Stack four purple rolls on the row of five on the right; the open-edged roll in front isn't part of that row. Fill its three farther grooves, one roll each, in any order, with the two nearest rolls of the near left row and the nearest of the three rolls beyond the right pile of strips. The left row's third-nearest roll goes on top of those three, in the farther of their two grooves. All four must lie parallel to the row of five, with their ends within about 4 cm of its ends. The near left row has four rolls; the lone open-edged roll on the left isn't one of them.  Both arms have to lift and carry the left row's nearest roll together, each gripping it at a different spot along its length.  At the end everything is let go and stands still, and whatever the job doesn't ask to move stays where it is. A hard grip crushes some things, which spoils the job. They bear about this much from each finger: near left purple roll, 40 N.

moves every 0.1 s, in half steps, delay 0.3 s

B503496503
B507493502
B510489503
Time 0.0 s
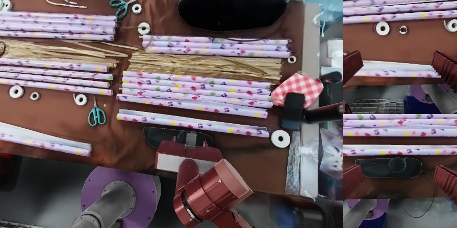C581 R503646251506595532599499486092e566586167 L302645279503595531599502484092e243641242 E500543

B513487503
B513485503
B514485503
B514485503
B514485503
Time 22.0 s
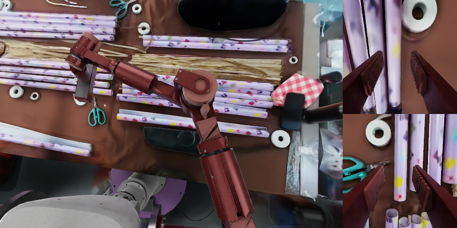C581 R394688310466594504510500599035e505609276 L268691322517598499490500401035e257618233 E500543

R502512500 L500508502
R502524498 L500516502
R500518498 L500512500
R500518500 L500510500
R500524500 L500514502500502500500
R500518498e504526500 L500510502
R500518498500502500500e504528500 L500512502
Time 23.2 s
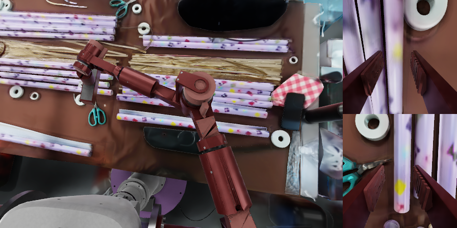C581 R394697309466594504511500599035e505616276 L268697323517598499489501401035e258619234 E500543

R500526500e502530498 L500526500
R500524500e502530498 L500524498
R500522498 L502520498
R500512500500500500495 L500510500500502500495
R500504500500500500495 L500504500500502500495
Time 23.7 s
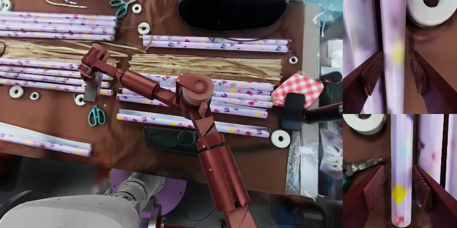C581 R394703309466594504511500599035e505620276 L268703323517598499489501401035e258620234 E500543

R500500500500500500491 L500500500500500500491
R500500500500500500491 L500500500500500500491
R500500500500500500491 L500500500500500500491
R500500500500500500491 L500500500500500500491
R500500500500500500491 L500500500500500500491
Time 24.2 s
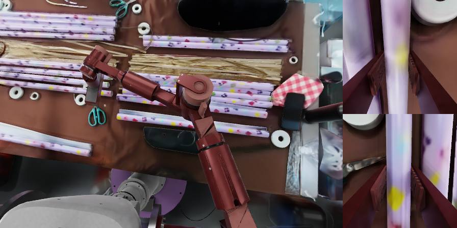C581 R394704309466594504512500599025e505622275 L268704323517598499488501401025e258620234 E500543

R500500500500500500491 L500500500500500500491
R500500500500500500495 L500500500500500500495
R500500500500500500495 L500498502500500500495
R500488500500500500495 L500486502500500500495
R500476500500500500506 L500476500500500500506
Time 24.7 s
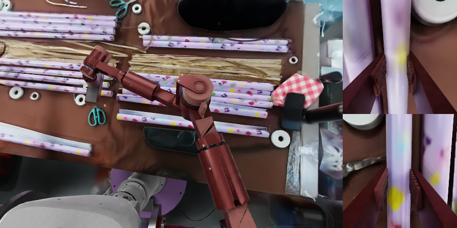C581 R394705309466594504512500599022e505622276 L268704323517598499488501401022e258620234 E500543

R500476502 L500478500
R500476502 L500476500
R500472500e504500502 L500472500
R500470500e504500502 L500470502
R500474500 L500472502
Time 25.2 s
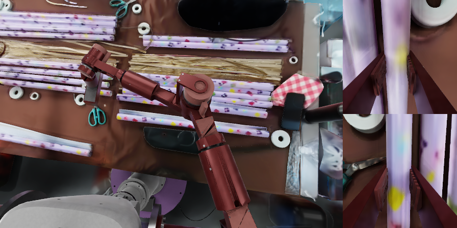C581 R394701309466594504512500599023e505621276 L269701323517598498488500401022e258620235 E500543

R500472500 L500472500
R500470502 L502472502
R498482502 L500482502
R498494500 L500494500
hold
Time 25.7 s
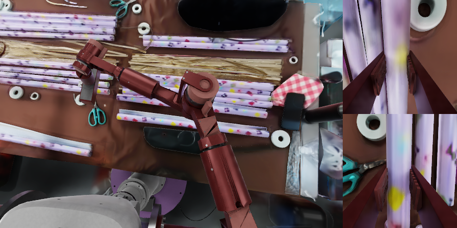C581 R394694309466594504512500599023e506619276 L269693323517598498488500401022e258619234 E500543

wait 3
R512500499 L512500501
R524500500 L524500500
R530500500 L530500500
R530500500 L530498498
R528498500 L528498498
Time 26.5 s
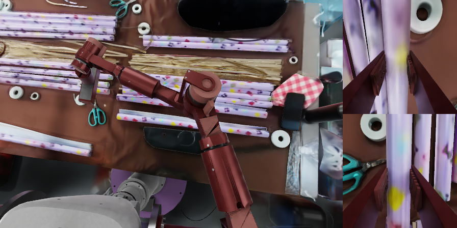C581 R396693309466594504512500599023e508618277 L271692323517598498488500401023e258618234 E500543

R528500500 L528500500
R530500500 L528500500
R528498500 L528500500
R528500500 L528500500
R528500500e530512504 L528500498
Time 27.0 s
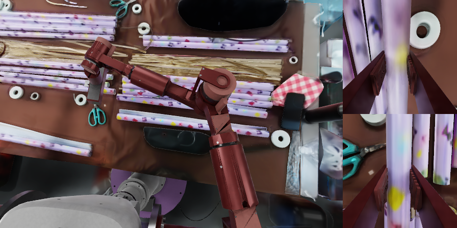C581 R404693308466594504512500599023e516618279 L278692323517598498488500401023e258618234 E500543

R528500500e532512502 L528500498
R528498502 L528500500
R530500500 L528500500
R530500500 L528500500
R528500500 L528500498
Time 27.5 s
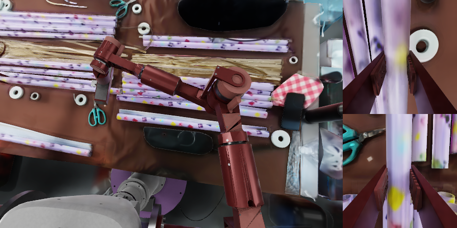C581 R411692308466594504511500599023e524619279 L286692323518598498489500401023e258618234 E500543

R526500500 L528498498
R528500500 L528498500
R530500500 L528500500
R530500500 L528500500
R528500500 L528500500
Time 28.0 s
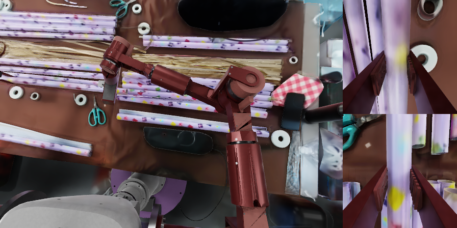C581 R418693308466594504511500599023e532619280 L293692322517598498489500401023e258619236 E500543

R528500500 L530500500
R530498500 L530500498
R530500500 L528500498
R526500500 L526500500
R526500500 L526500500
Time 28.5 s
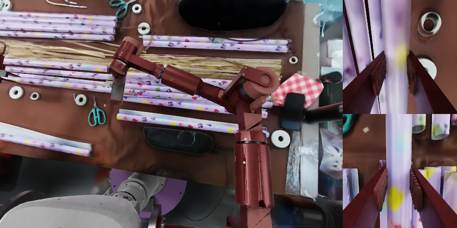C581 R426693308466594504511500599023e539619280 L300692322518598498489500401023e259619237 E500543

R528500500 L528500500
R528500500 L528500500
R530498500 L530500500
R530498500 L530500498
R528500500 L528500498
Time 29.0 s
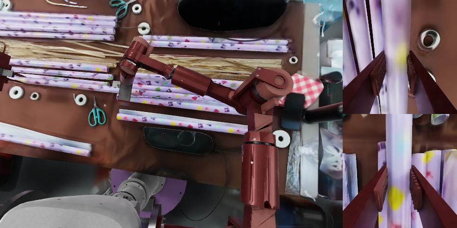C581 R433693307466594504511500599023e546619279 L308692322518598498489500401023e260619239 E500543

R528500500 L528500500
R526500500 L526500500
R528500498 L528498500
R528500498 L528498498
R528500500 L528500498
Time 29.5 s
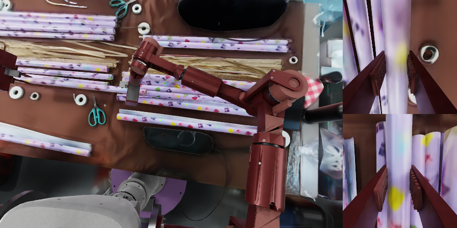C581 R441693307466594504511500599023e553619277 L315692321518598498489500401023e261619242 E500543

R530500500 L528500500
R530498500 L530500500
R530498500 L530500500
R528500500 L528500500
R526500500 L528500498
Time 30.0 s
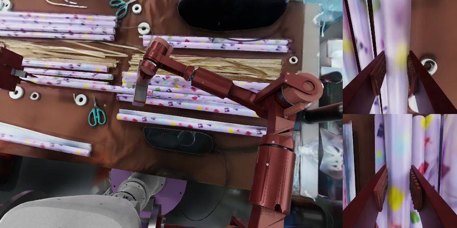C581 R448693307466594504511500599023e560618276 L322692321518598498489500401023e263619245 E500543

R528500500 L528500498
R528500500 L528500500
R528500500 L528500500
R530500498 L528498500
R530500498 L530500500
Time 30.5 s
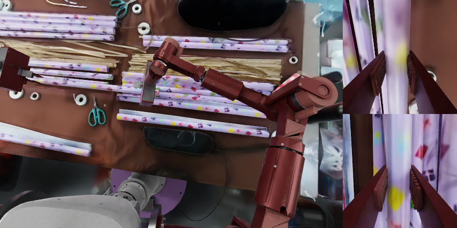C581 R456693307466594504511500599023e567618273 L330692321518598498489500401023e265619248 E500543

R528500500 L530500500
R528498500 L528500498
R528498500 L528500498
R528500500 L528500500
R528500500 L528498500
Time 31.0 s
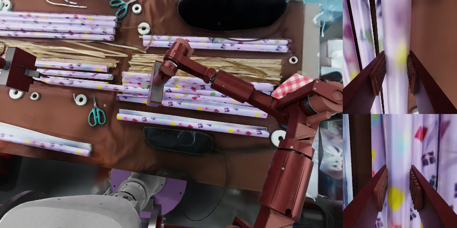C581 R463693306466594504511500599023e573617270 L337692320518598498489500401023e267620252 E500543

R528500500 L528500498
R528500500 L530500498
R528500498 L528500500
R528500500 L528500500
R530500500 L530500500
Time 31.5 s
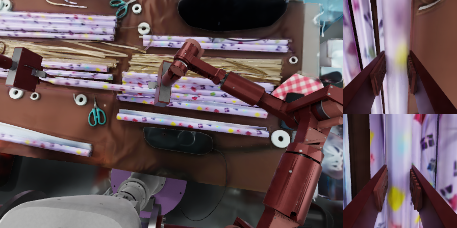C581 R470693306466594504511500599023e579617267 L344692320518598498489500401023e269620255 E500543

R528498500 L528500498
R526498500 L526498498
R528500498 L528498500
R528500498 L530500500
R530500500 L530500498
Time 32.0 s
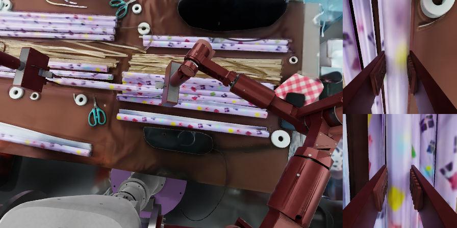C581 R478693306466594504511500599024e585616264 L352692320518598498489500401023e273620259 E500543

R530500500 L528500498
R528500500 L528500500
R528500500 L530500500
R528498500 L528500498
R528498498 L526500500
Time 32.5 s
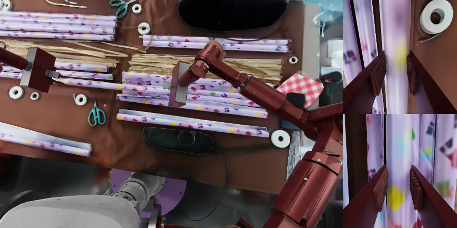C581 R485693306466594504511500599024e590616260 L359692320518598498489500401023e276620263 E500543

R528500498 L528500500
R528500500 L530500498
R528500500 L530500498
R528500500500498500500 L528500500
R528500498 L530500500
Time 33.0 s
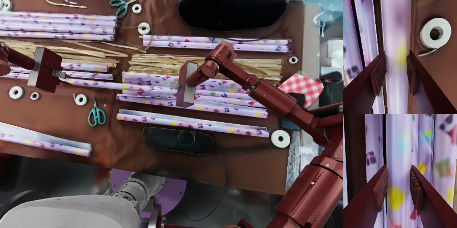C581 R492693305466594504511500599024e595615255 L367692319518598498489500401023e280619268 E500543

R530500498 L530500498
R528500500 L528498498
R526500500 L528498500500498500500
R526498498 L528500500e519510515
R528500498 L530500500e519510515
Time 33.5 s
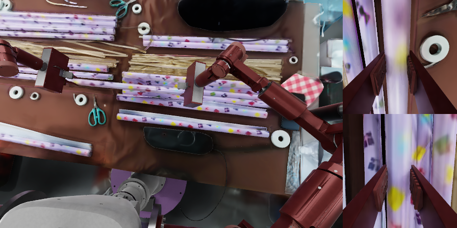C581 R500693305466594504511500599024e600614251 L374692319518598498489500401023e284620272 E500543

R530500500 L528500498
R530500500 L528500498
R528500498 L530500500
R528500498 L530500500
R528500498 L528500498
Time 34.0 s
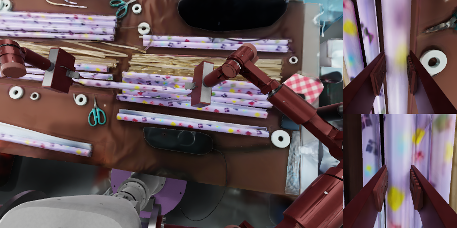C581 R507693305466594504511500599024e604614246 L381692319518598498489500401023e289620275 E500543

R528498500 L528500498
R526498500 L528500500
R528500498 L528500500
R528500498 L528498498
R528500500 L530498498
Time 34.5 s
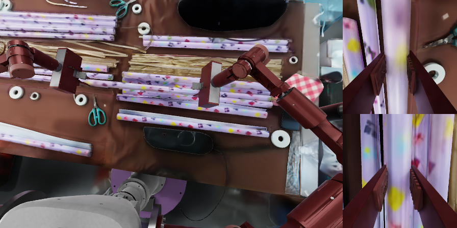C581 R515692305467594504511500599024e608613242 L389692318517598498489500401023e294620279 E500543

R528500500 L530500500
R528498498 L530500500
R528498498 L528500498
R526500500 L528500498
R528500500 L530500500
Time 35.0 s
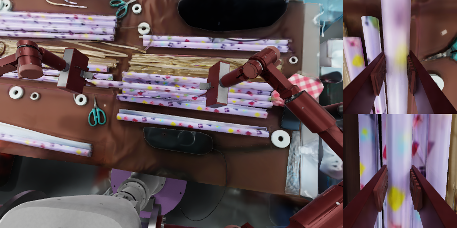C581 R522692304467594504511500599023e611613237 L396692318517598498489500401023e300620282 E500543

R528500498 L530500500
R528500498 L530500498
R528498500 L530498498
R528498500 L530498498
R528500498 L530500498
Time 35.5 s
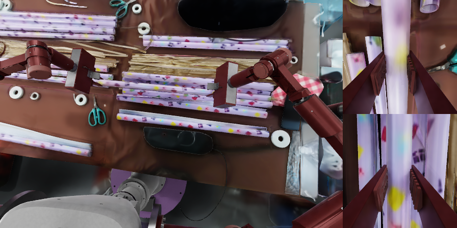C581 R529692304467594504511500599023e614612233 L403692318517598498489500401023e306619286 E500543

R526500498 L528500500
R526500500 L528500500
R528500500 L528500498
R528498498 L528500498
R528498498 L530498498
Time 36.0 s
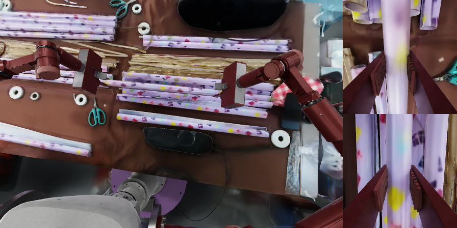C581 R537692304467594504511500599023e616611228 L411692317517598498489500401023e312619288 E500543

R528500498 L530498498
R528500498 L530500500
R528500500 L530500500
R526500500 L528500498
R526498498 L528500498
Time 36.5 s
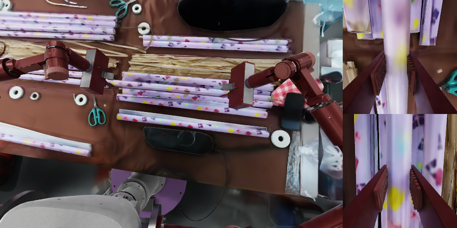C581 R544692304467594504511500599023e618611224 L418692317517598498489500401023e319618290 E500543

R528498498 L528498498
R528500500 L530498498
R526500500 L530500500
R528498498 L530500498
R528500498 L530500498
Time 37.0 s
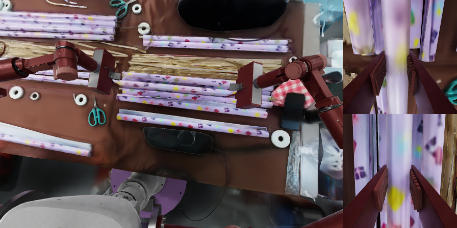C581 R551692303467594504511500599023e619611221 L425692317517598498489500401023e325618292 E500543

R528500498 L530500498
R526500500 L528500498
R526498500 L528500498
R528498498 L528498498
R528500498 L530498500
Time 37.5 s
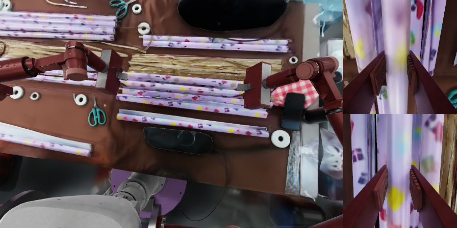C581 R559692303467594504511500599023e620610218 L433692316517598498489500401023e332617293 E500543

R528500498 L530500498
R528498500 L530500498
R528498500 L528500498
R526500498 L530500498
R526500498 L528500498
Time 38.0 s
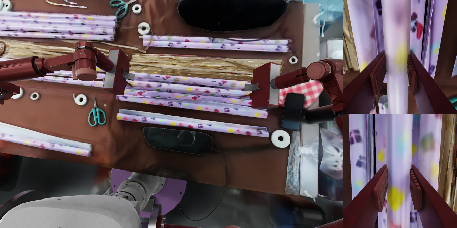C581 R566692303467594504511500599023e621610215 L440692316517598498489500401023e339617294 E500543

R514500499 L516498499
R512500501 L514498499
R518500501 L518500499
R520498498 L520500498
R518498499 L520500498
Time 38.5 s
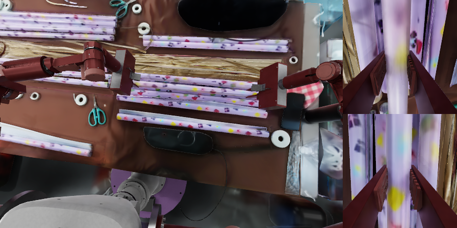C581 R572692303467594504511500599023e622610213 L446692316517598498489500401023e345617294 E500543

R514500501 L518500499
R512500499 L514500499
R512498499 L514500499
R512498501 L512498499
R510500499 L512498499
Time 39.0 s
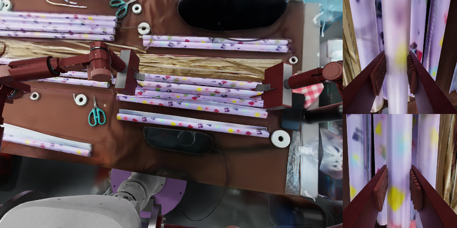C581 R576692302467594504511500599023e622610212 L450692316517598498489500401023e349616294 E500543

R508500499 L510500501
R508500499 L510500499
R506498500 L508500499
R506498500 L508500499
R506500502 L506500500
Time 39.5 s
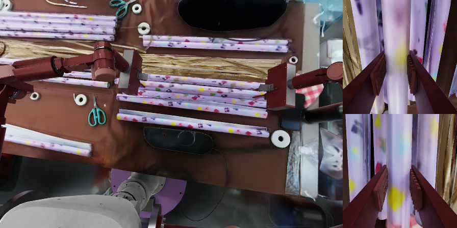C581 R579692302467594504511500599023e622610211 L453692316517598498489500401023e352616294 E500543

R506500502 L506500500
R504498500 L506500500
R504500500 L506498500
R504500500 L506500498
R504498500 L504500500
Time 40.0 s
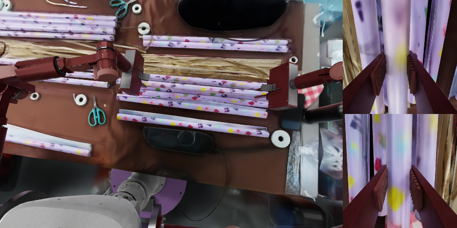C581 R581692303467594504511500599023e622610211 L455692316518598498489500401023e354616294 E500543

R504498500 L504500500
R504500500 L506500500
R504500500 L506498500
R504498500 L506498500
R504498502 L506500500
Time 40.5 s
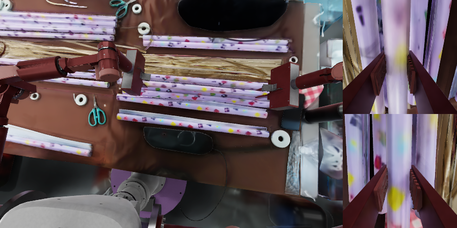C581 R582692302467594504511500599023e623610211 L456692316517598498489500401023e355616294 E500543

R504500502 L504500500
hold
hold
hold
hold
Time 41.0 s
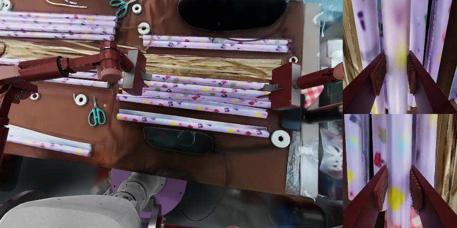C581 R583692302467594504511500599023e623610211 L457692316517598498489500401023e356616294 E500543

R500510502 L502510502
R500520506 L502522506
R500522504 L500524504
R498522500 L500522500
R500514500500500500514 L500512500500498500514
R500504500500500500508 L500504500500498500508
hold
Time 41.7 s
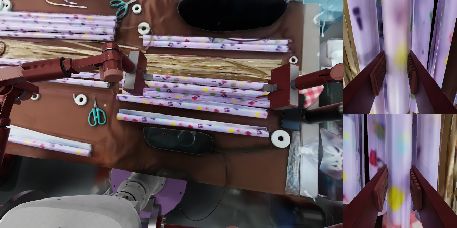C581 R583696303467594504511500599023e622610211 L457696316518598498489500401023e357618294 E500543

hold
hold
hold
hold
R500488500 L500488500
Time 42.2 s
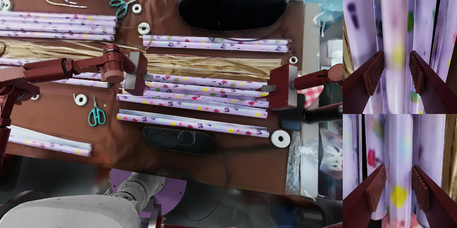C581 R583697303466594504511500599032e622611212 L457697316518598498490500401032e357618293 E500543

R500476500 L500476500
R500482500 L500482502
R500480502 L500480500
R500476500 L498474500
R500472500 L500472502
R500482500 L500484502
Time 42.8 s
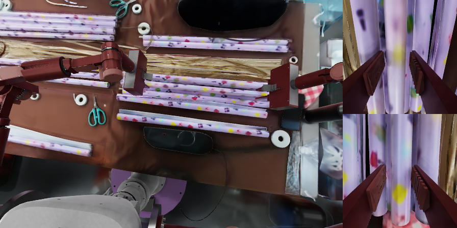C581 R583694303466594503510500599032e622610211 L457693316518598498490500400032e357616294 E500543

R500482502500500500506 L500482500500500500505
R500476500500500500506 L500474500500500500505
R500472500 L500472500
R500484500 L500484500
R500496500 L500496500
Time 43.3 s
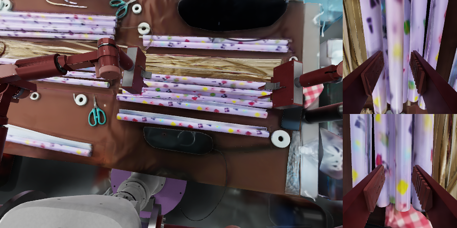C581 R583688303466594503510500599037e622609211 L457687316518598498490500401036e356614294 E500543

hold
hold
R497454482e504488480
R491362434500500502500e513470437
R490310388e517464400
R496352396e512476413
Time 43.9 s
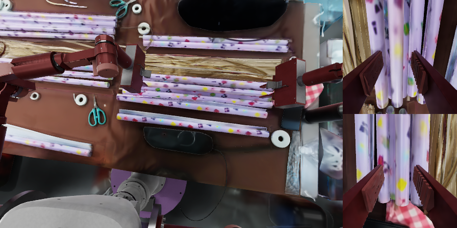C581 R582682301466594503510501599037e623607207 L457685316518598498490500400036e357612294 E500543

R500436452e505492458
R501488492
hold
hold
hold
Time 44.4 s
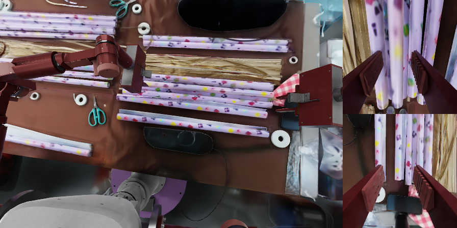C581 R581653283465594504511500599037e625602194 L458685316518598498489500401036e355613294 E500543

L491500507e494500500
L466500523498500500500e472502502
L429502546496500498500e442504505
L393506563494500496500e412508503
L361508573494500495500e387512497
L334510576492498495500e369514489
L307512572491498493500e356514476
L290512559493498489500e344514460
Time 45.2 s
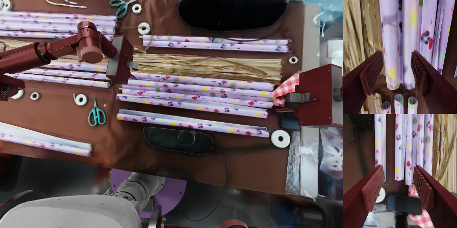C581 R581653283465594504511500599037e625602194 L437686329520598494488497401036e338614293 E500543

L271514549493496487500e337514443
L265514527495498486500e341514425
L266512507497496486500e348514410
L272510486499496484500e359512397
L283508471503496484500e373508388
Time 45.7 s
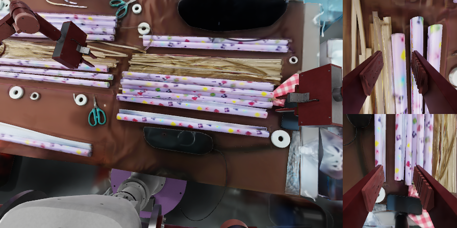C581 R581653283465594504511500599037e625602194 L381689343530595488487492401036e301617282 E500543

L300506458505494486500e390504384
L332504451505496488500e415502392
L358502451505496490500e434502403
L382500453505496492500e449500414
L415498463506496494500e465498435
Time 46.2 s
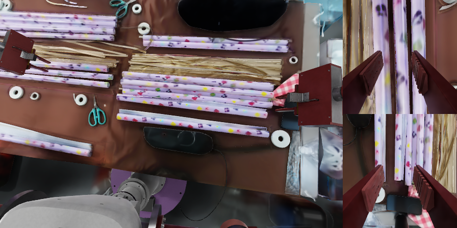C581 R581653283465594504511500599037e625602194 L327691335543590492488497401036e270619256 E500543

L452498476e481500461
L483500491e493500487
L496500498
hold
hold
